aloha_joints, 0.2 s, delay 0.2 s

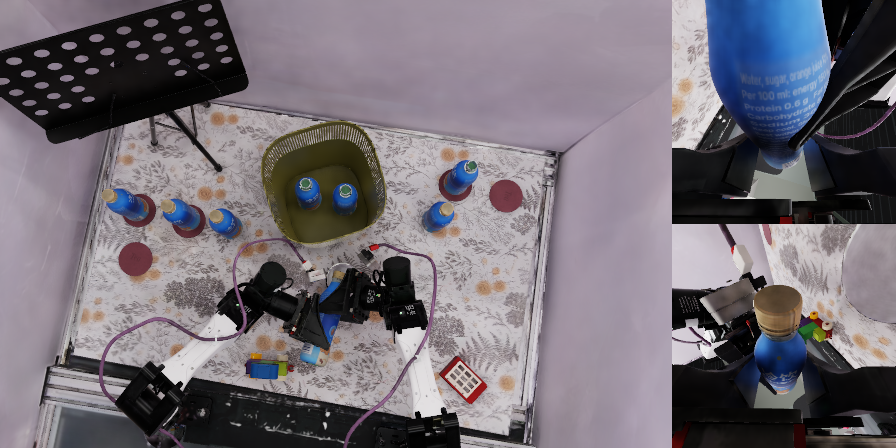R joints 18 103 72 -28 -61 46, 296 -38 179, -4 90 -43, -19 -43 -88, 53. L joints -33 102 63 1 69 -62, 224 -41 190, -27 -94 -23, 8 -26 96, 52. Camera 300 -60 1547, 14 2 -99, 16 -99 0
[-0.580, 1.784, 1.093, 0.016, 1.197, -1.079, 0.60, 0.315, 1.792, 1.249, -0.494, -1.066, 0.805, 0.60]

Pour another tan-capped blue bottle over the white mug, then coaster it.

[-0.587, 1.779, 1.100, -0.019, 1.267, -1.109, 0.14, 0.306, 1.809, 1.239, -0.558, -1.065, 0.842, 0.15]
